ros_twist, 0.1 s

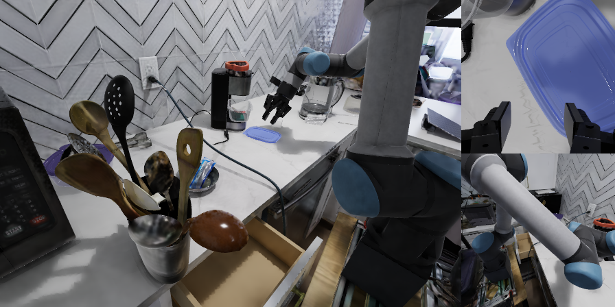R 558 -200 95, 18 44 -88, -33 -82 -48, 43. Camera 76 576 463, 56 -63 -53, -72 -69 6

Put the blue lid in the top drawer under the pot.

twist: {linear: {x: 0.025, y: -0.006, z: -0.026}, angular: {x: 0.09, y: -0.13, z: -1.00}}
gripper: {position: 0.043}
